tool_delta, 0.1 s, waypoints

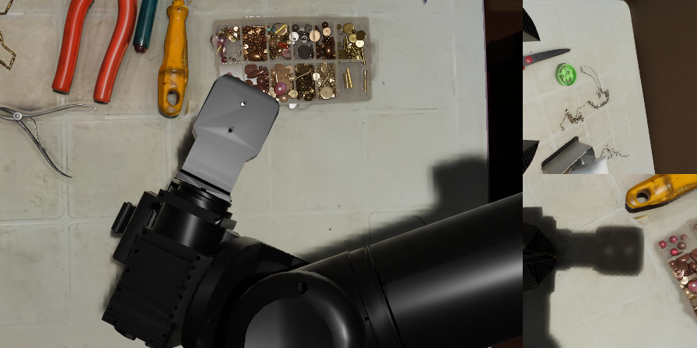R -10 713 -58, -1 100 0, 91 1 -42, 2. L -341 572 161, 21 58 79, 96 2 -27, 94. Camera 727, 9 100 -1, 100 -9 0

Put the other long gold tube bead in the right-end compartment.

R500503501499501500498
